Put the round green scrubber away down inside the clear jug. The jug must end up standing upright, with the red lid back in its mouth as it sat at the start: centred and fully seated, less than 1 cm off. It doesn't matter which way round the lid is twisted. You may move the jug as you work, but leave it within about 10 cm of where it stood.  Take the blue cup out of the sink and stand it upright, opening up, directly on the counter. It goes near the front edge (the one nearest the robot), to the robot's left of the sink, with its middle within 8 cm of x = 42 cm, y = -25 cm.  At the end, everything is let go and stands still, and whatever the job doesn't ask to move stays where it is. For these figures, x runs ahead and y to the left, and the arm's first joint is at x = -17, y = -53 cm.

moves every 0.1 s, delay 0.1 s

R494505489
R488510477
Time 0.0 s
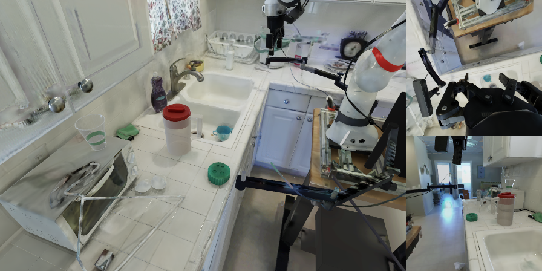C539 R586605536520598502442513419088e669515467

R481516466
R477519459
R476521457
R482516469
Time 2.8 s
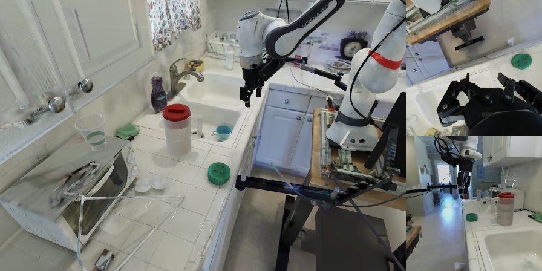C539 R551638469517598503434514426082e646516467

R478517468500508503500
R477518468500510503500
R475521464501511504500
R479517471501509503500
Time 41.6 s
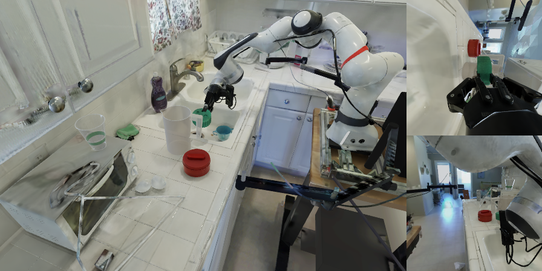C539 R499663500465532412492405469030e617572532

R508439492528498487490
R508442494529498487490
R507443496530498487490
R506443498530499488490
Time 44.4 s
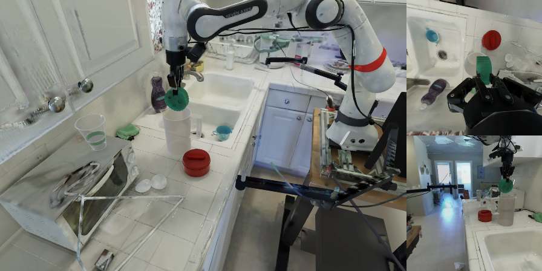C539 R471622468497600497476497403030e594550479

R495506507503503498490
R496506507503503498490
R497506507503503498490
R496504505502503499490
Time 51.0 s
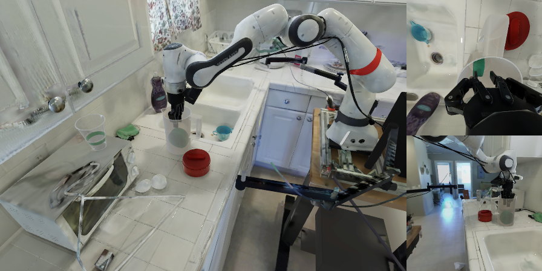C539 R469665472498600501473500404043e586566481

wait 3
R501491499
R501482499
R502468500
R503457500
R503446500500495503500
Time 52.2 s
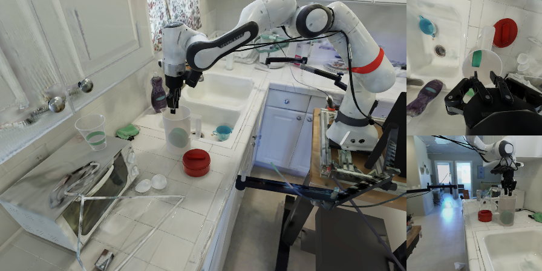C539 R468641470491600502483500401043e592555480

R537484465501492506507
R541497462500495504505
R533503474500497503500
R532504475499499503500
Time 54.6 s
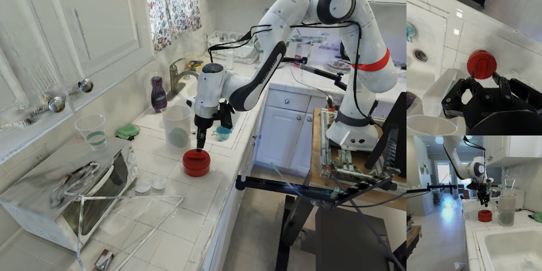C539 R494670438486599502497502400057e598545473

R497509498499502503500
R496505498499502504500
R495503497499502504500
R496501497499502504500
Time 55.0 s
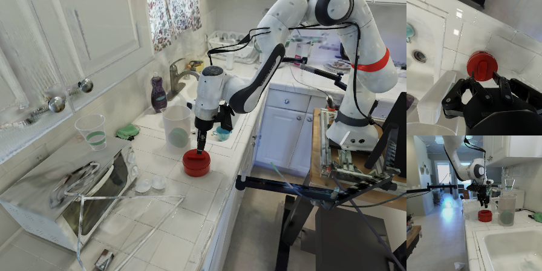C539 R494672438486599502497502400057e597545473

R496501497499502503500
R496501498499502503500
R498501498499502503500
R499502499
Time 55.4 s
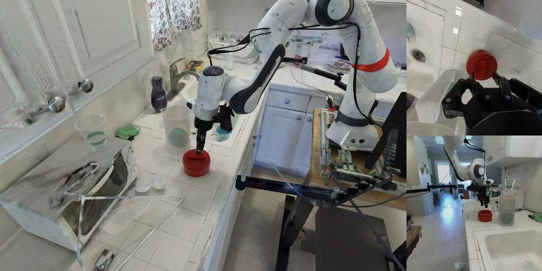C539 R493672438484599502496501400057e597546473

R501502499
R502501500
hold
hold
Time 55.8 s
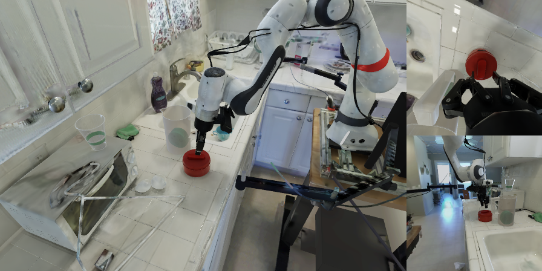C539 R493673437483598501495500400057e597546473

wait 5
R500505501
R498511501
R497517501
R495521499
R494522498
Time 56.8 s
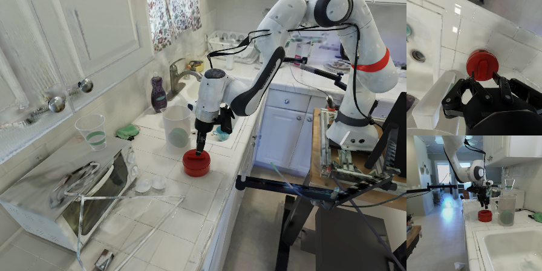C539 R494675438483598502495501400057e596547473

R493518497
R492514497
R490512497
R489512497
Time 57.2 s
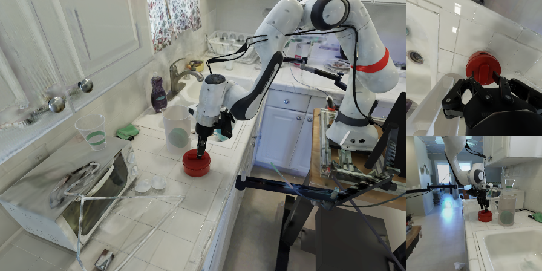C539 R494680438483599502496501400057e594549473

R489511497
R489512497
R490512498
R490510498
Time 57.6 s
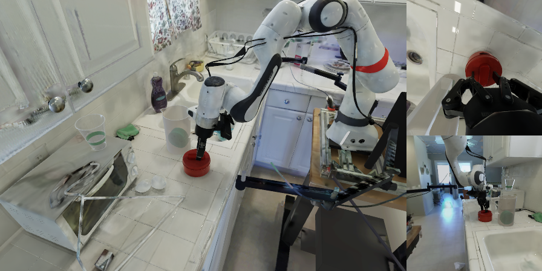C539 R494682438483599502496501400057e593550473

R491507498
R491505498
R491504497
R491504497
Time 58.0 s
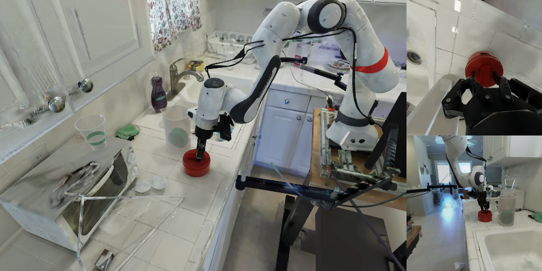C539 R493683438483599502496501400057e593551472

R492504497
R493504498500500500460
R495503499500500499460
R497502500500500499460
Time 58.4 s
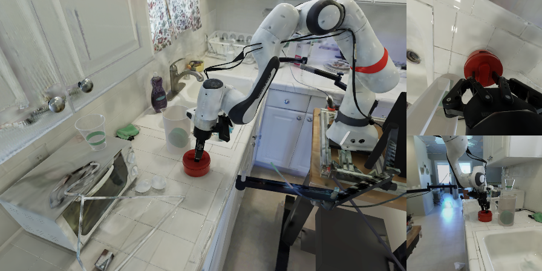C539 R491683437482598501495500400044e592552472

R500501501500500499460
R503502502500500498466
R505503502500500498472
R505503502500500498472
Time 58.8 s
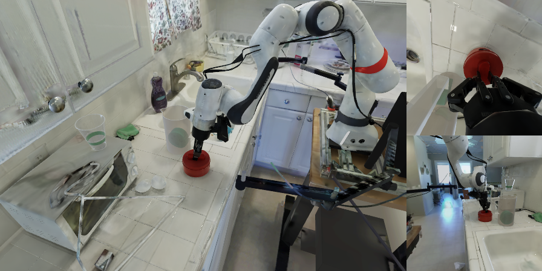C539 R490683437481598501495500400027e592553472

R505503502500500498473
R505503502
R505503501
R505503501
R504503501
R504503501
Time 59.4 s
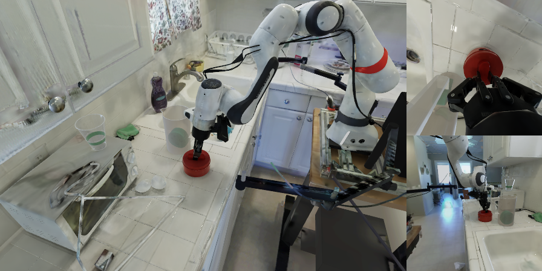C539 R490683438482598501495501400027e592553472

R504503501
R504503500
R503503500
R503503500
R503503500
R503503500
R503503500
R503503500
R503503500
R503503500
R503503500
R503503500
R503494500
R503485500
R503464500
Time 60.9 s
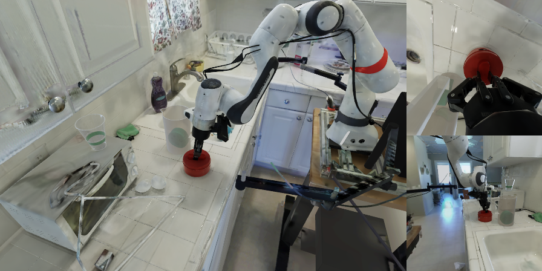C539 R491683438483599502495501400027e592552473

R501443499
R499422499
R498408499500499503490
R500425499501498503490
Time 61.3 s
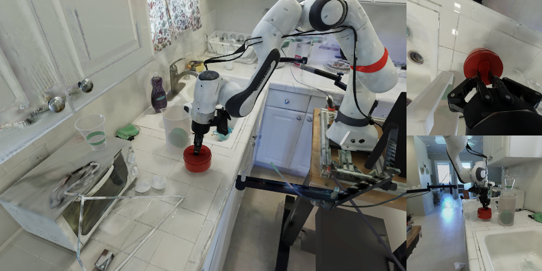C539 R490671438486599501494500400027e595548474

R503427499501498503490
R505428499500498503490
R505422499
R504414500500499503490
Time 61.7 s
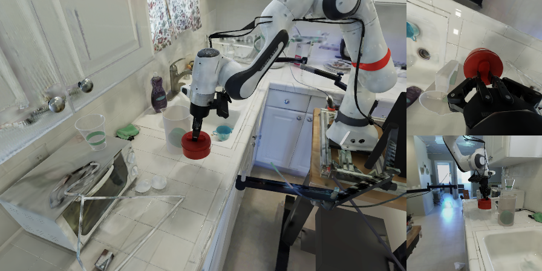C539 R490655438485599501494501400027e602540473

R502410503500499503490
R499409503500499503490
R489431514500499503490
R480454525500499503490
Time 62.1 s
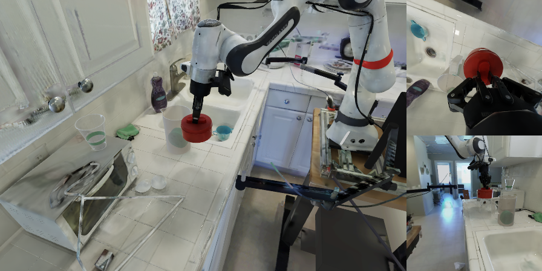C539 R491633439486599502494501400027e609533473

R474474531499499503490
R469486535498499503490
R465491535498498503490
R463492534498498503490
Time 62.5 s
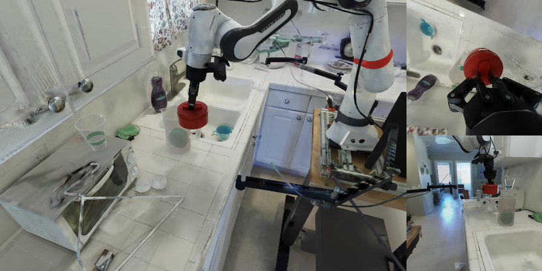C539 R485627451486599503494502400027e608534475

R462490531498498503490
R463489528498499504490
R466487523499499504490
R470487519499499504490
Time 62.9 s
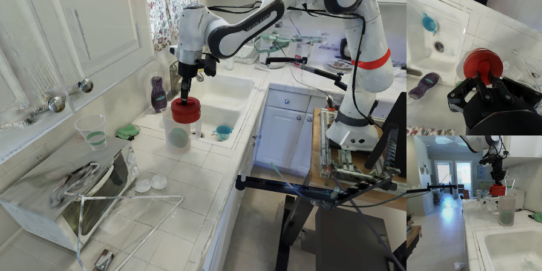C539 R479629461486599502494501400027e604538479

R474486514500498504490
R477486511500498504490
R480485509500498504490
R481485508501498504490
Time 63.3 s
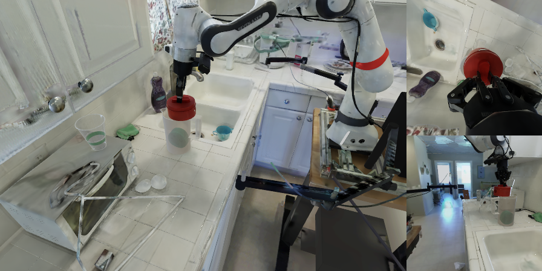C539 R474629466486599501494500400027e600543481

R483485508501499504490
R483485507501499504490
R483485507501499504490
R484485507501498504490
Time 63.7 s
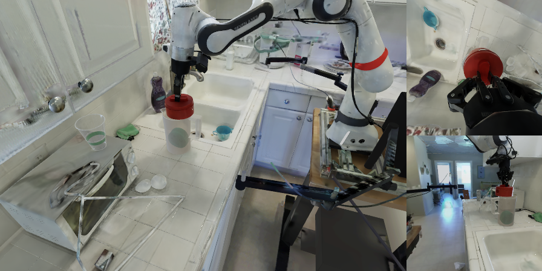C539 R472629469486599500494499400027e599545481

R486485505501498504490
R488485502501498504490
R489484501502499504490
R490484500502499504490
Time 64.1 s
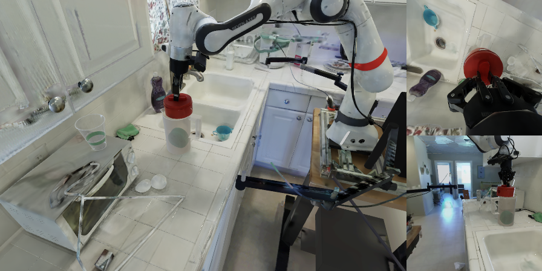C539 R470629470486599500494499400027e598546482

R491486499502499504490
R494490499502499503490
R498495500
R500498501
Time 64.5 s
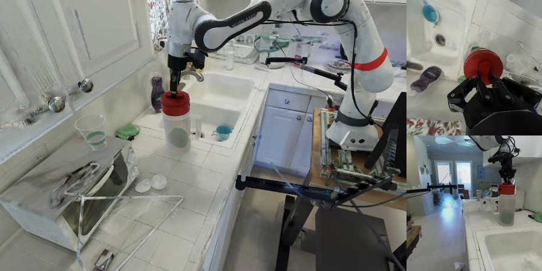C539 R468626469484599500495499400027e598546481

R501499502
R501499502
hold
hold
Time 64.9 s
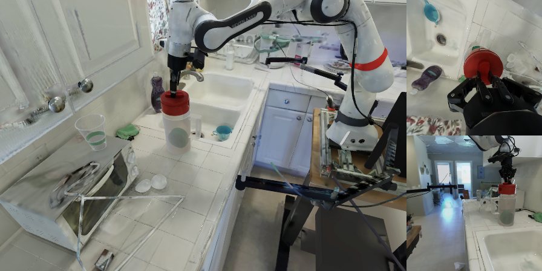C539 R468625470483599501495501400027e598546481

hold
R502502499
R502502499
R502501500
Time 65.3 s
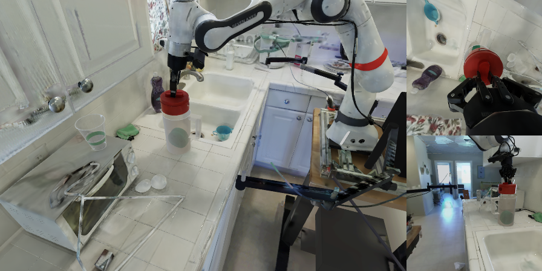C539 R468626470483598501496501400027e598545481

hold
hold
hold
hold
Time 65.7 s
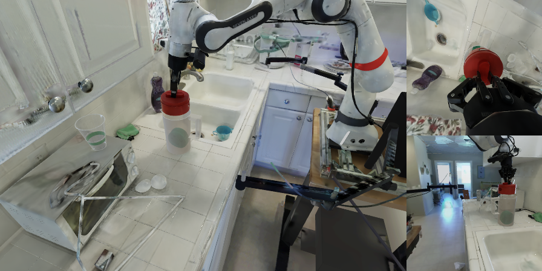C539 R468626470483598502496501400027e598545481

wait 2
R500502504
R501503508
R501504509
R501506507
R501508504
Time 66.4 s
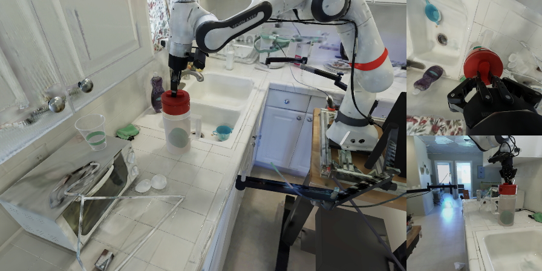C539 R468627472483598502495501400027e598545481

R500511501
R500513499
R499514499
R499517499
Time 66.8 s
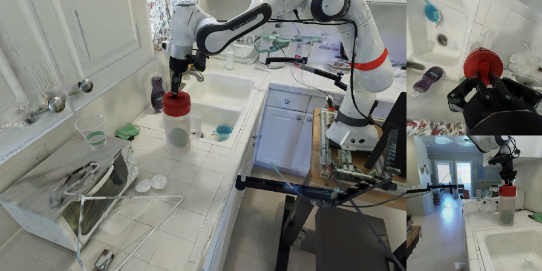C539 R469629473483598502495501400027e599545482

R498520500
R497523500
R496524500
R496523499
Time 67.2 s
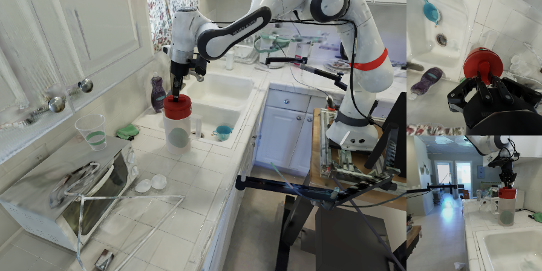C539 R469633473482598502495501400027e598545482

R497527499
R498529499
R499532499
R500534499498500497490
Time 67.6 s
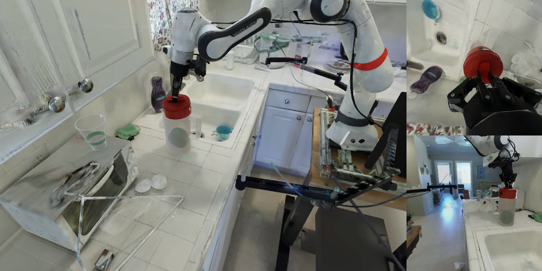C539 R468633473480598502496502400027e598545482

R501536498498501497490
R501538497498501497490
R499532497
R495519498
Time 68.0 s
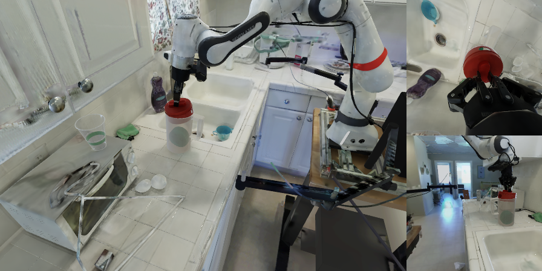C539 R469640473482598501496501400027e597546483

R497510499
R498507499
R498507498
R498507498
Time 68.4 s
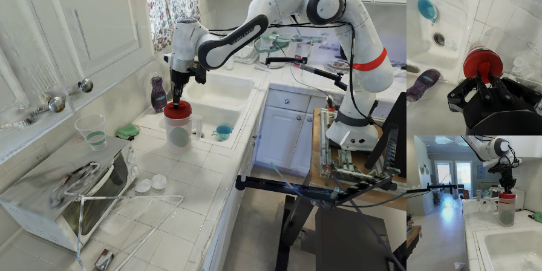C539 R469641473482598501496500400027e597547483

R498507498
R497506498500500499532
R497504498500500499532
R497502498500500499532
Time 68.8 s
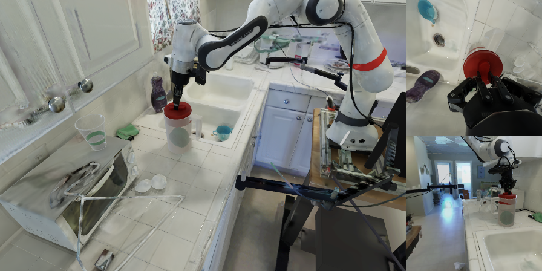C539 R469643473483598502495501400036e596548483

R497499498500500500523
R498497499500500500514
R499496500
R500495501
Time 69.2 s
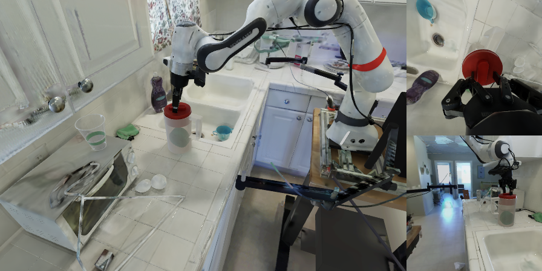C539 R468644472482598501495500400059e595549483

R501496501
R501498500
hold
hold
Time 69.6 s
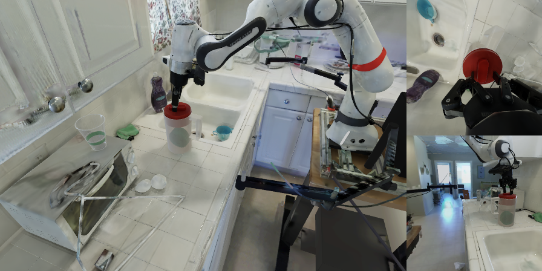C539 R468643473483598501495501400059e596549483

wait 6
R503486500
R505472500
R516468510500500497500
R527470521500501494500
R535476527499501493500
